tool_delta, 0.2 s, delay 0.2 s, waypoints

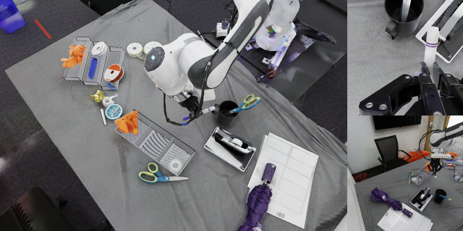R 96 773 410, 44 90 2, 8 -1 -100, 13. Camera 950, 0 89 45, 100 0 0

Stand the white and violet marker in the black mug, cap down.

R578476505499525507487
